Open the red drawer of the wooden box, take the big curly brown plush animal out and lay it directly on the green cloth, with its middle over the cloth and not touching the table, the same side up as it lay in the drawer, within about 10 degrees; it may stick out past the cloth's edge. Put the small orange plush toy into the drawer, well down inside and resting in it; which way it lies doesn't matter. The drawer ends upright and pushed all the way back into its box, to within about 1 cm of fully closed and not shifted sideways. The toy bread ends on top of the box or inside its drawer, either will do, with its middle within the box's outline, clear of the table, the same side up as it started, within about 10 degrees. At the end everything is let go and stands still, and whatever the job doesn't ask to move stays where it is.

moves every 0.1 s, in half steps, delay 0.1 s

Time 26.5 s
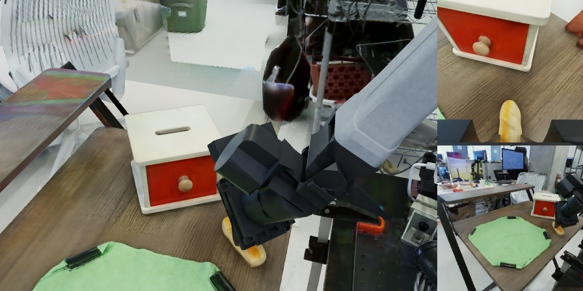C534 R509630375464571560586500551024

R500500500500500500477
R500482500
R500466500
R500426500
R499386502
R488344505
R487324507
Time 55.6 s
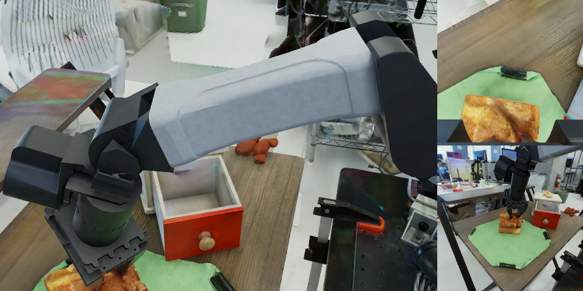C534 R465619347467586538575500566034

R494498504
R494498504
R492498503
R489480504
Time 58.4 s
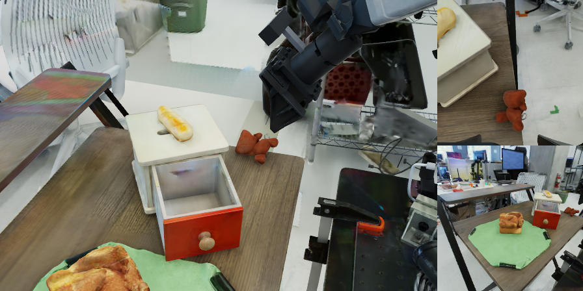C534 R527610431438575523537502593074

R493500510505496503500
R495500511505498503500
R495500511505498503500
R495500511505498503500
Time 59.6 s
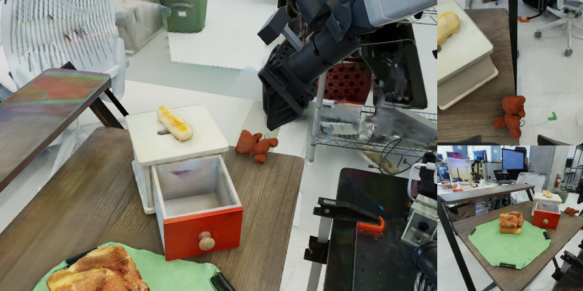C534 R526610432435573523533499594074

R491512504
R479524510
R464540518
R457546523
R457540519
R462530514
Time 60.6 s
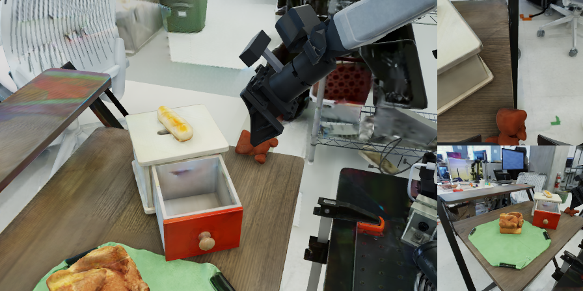C534 R518622437435573522532500595074

R479528507
R479526505
R484514505
R488502505
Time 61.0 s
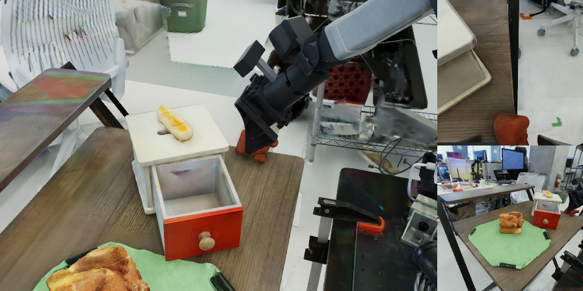C534 R516627437435573521532500595074

R490496506
R491496504
R492498503
hold
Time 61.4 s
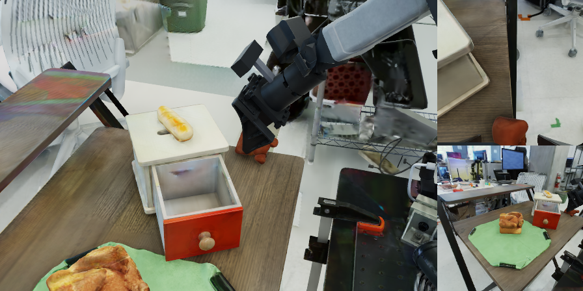C534 R515627438435572523533499594074

R501504498
R504504497
R503504499
hold
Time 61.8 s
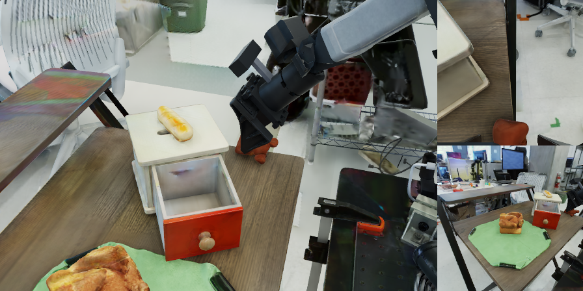C534 R515627438436573524534499594074

hold
hold
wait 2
R503500499497500501460
R501500498497500501460
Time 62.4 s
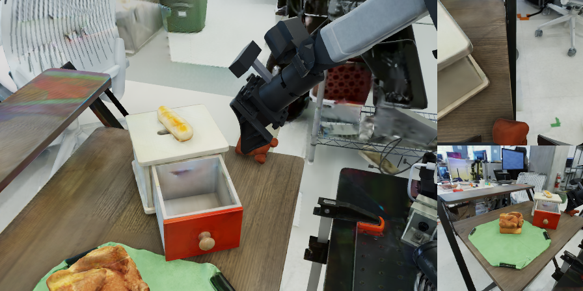C534 R515627438436573524534499594067

R501500498499500502460
R499500497497500501461
R502500496497500501471
R502500496497498501472
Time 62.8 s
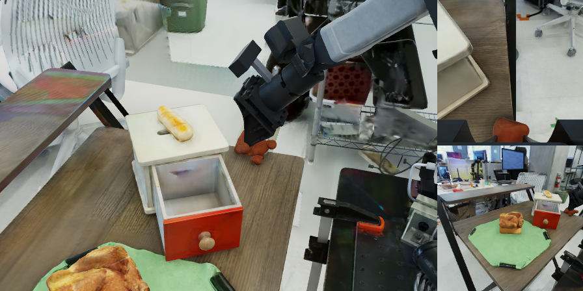C534 R515627438436573524534499594029

R500500496498498499472
R500500496498498499472
R502482496
R501462498
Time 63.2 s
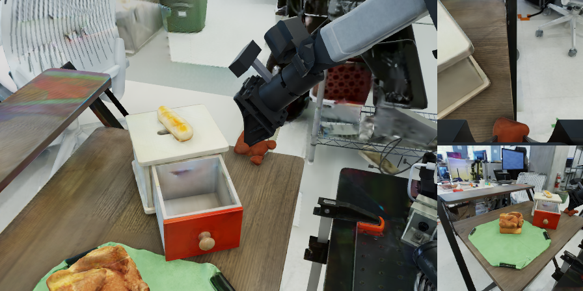C534 R514627438435573523534500594029

R497422492500502500490
R493384483502504501490
R488340470502512501490
R481306462504518500490
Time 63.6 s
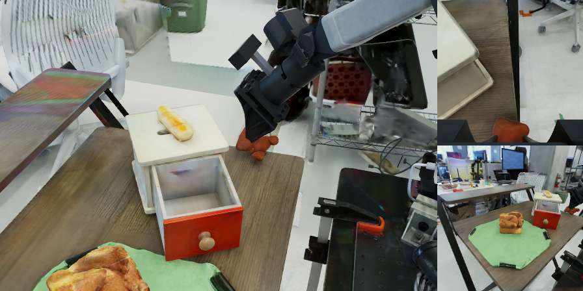C534 R515621436437575521535503594029

R467312432502534496490
R464340402496550491490
R466398367484570483490
R469440351477584479490
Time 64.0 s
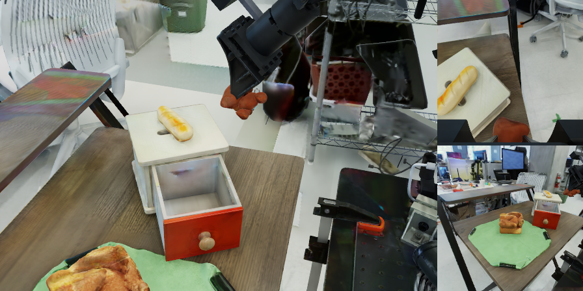C534 R506594426440574530546502589028

R475472349476596477490
R481482354478606476490
R483498369484606479490
R484524380487602478490
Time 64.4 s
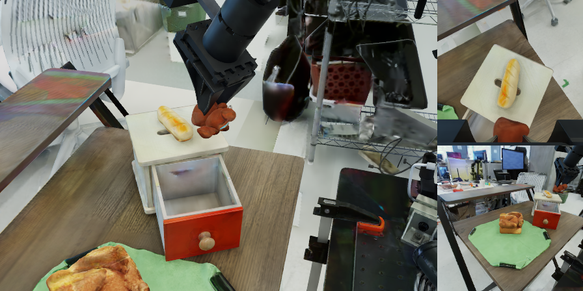C534 R495587399459583538575506566028

R503562412488582479490
R517578444492562480490
R525574481498542486490
R520564510504528493490
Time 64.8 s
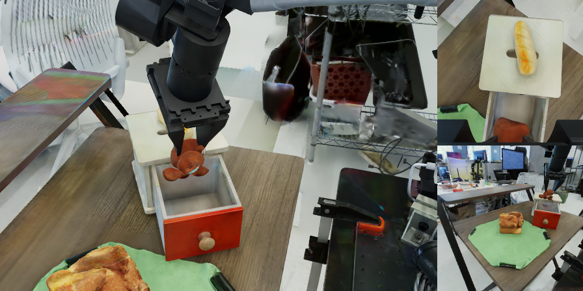C534 R490595382480589541593503538028

R513564518504518496490
R502564523505510498490
R493568528506506501490
R488570530507504504490
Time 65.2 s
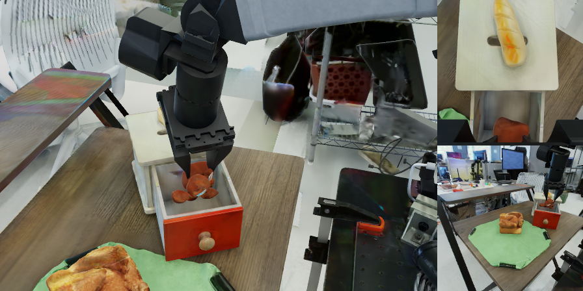C534 R493605382488590541595499530028

R488568528507504504490
R488566525509502504490
R488554525508502506490
R488546523508500506490
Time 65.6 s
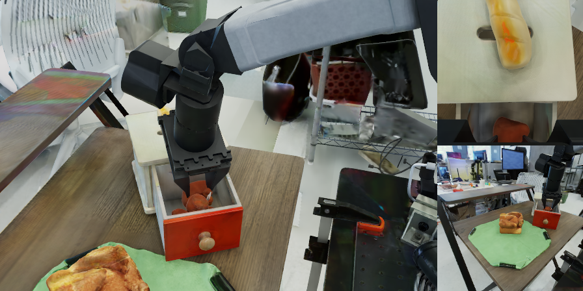C534 R492615384489590542596499528028

R491528522507500504490
R494514517507500504490
R496506513506500501490
R499504511506500501490
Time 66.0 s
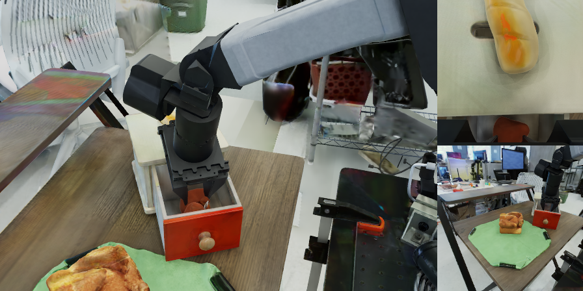C534 R491620385488590542596500528028

R502504510
R502504510
R503504508
R504502506
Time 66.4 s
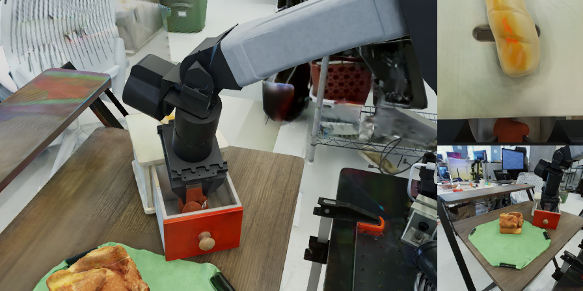C534 R491620386487589544596500527028

R503500504
hold
hold
hold
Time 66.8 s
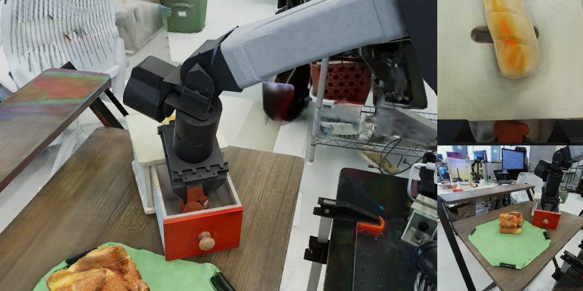C534 R491620387487589545596500528028

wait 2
R500498500500500500521
R500498500500500500521
R500498500500500500520
hold
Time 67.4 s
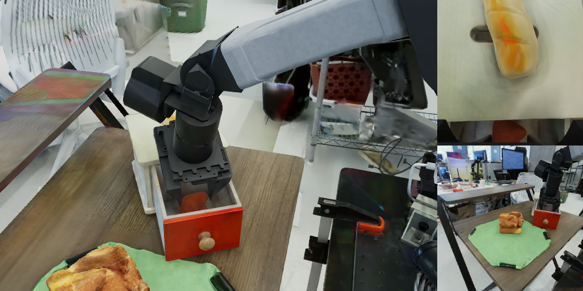C534 R491620387488589545596499528048

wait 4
R502484496
R503468495
R505444485
R506420479
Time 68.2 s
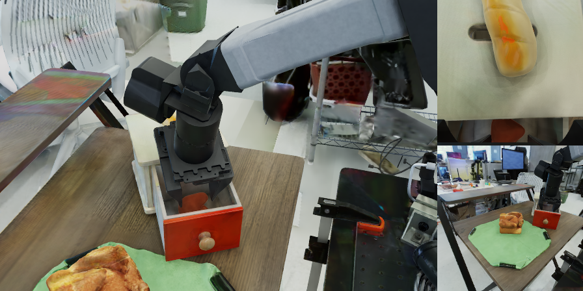C534 R492620386489589544596498528048

R504394469502500505500
R504376460504500509500
R512390432523500516500
R522414411541498521500
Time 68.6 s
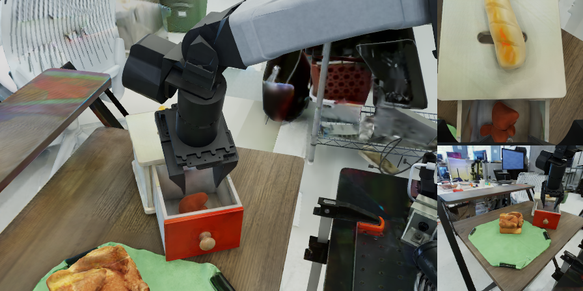C534 R493609383488588546596498529048

R532458391558498522500
R524486389571500529500
R507518419566504533500
R496534445557508537500
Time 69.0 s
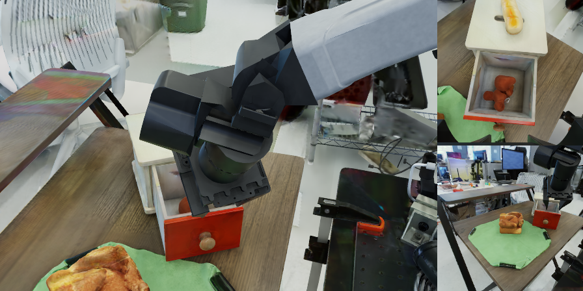C534 R501606363480573566593492536048

R484524479539512538500
R477516497527514536500
R473504505515510528500
R479502503508508520500
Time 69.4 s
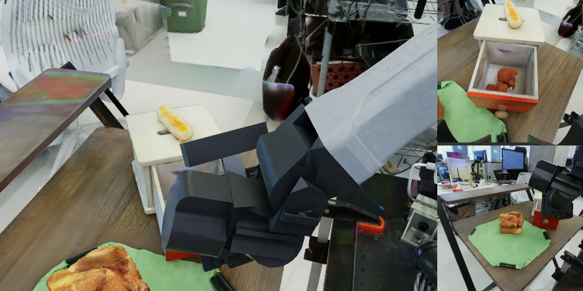C534 R502612357475556579594495534048

R486500497503504513500
R489502495503502508500
R492504494502502505500
R494504495
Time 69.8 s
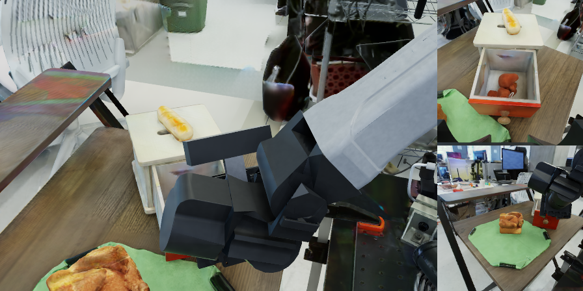C534 R501611358474552581595498532048

R496504496
R496500496
R496498498
hold
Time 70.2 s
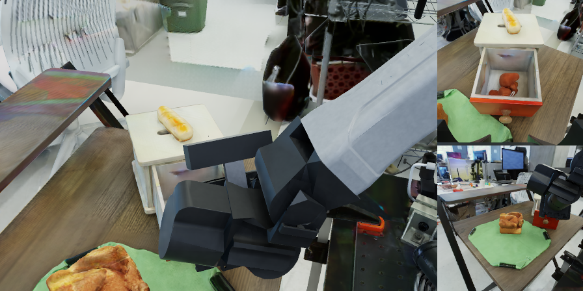C534 R501612358474552581595499531048

hold
hold
R493516505
R488530510
R483552521
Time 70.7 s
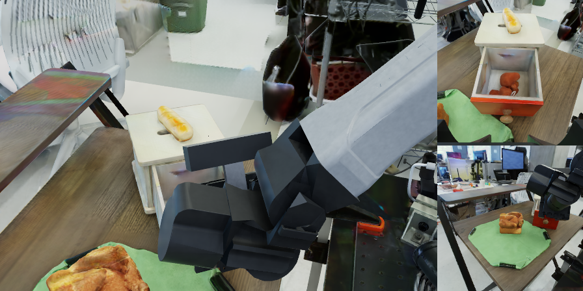C534 R500613357473552581595500531048

R482566527
R487556536
R489542539
R488520537
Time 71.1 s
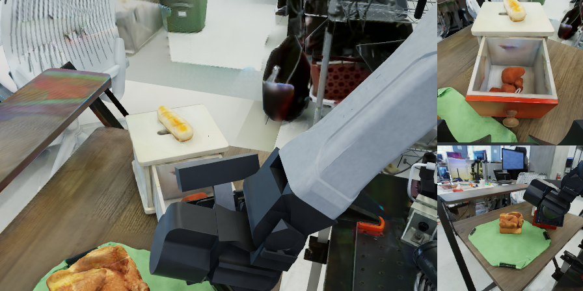C534 R497622361474551582595500530048

R486510533497496501500
R492510521496494498500
R500514509496494496500
R506516501495494493500
